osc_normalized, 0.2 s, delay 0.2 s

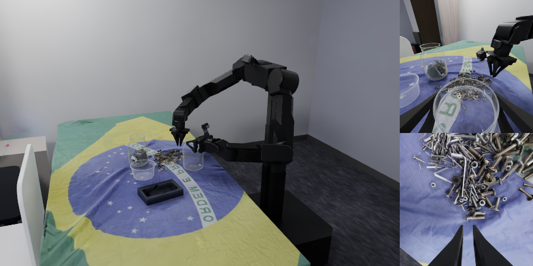R 458 -115 43, 9 11 -99, 81 -58 1, 13. L 456 126 150, 50 -86 -8, -86 -50 1, 73. Camera 985 1688 796, -32 -88 -34, -94 34 0

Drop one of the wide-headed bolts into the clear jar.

[-0.008, -0.002, -0.041, -0.005, 0.005, 0.006, 0.71, 0.000, 0.000, 0.000, 0.000, 0.000, 0.000, -0.32]
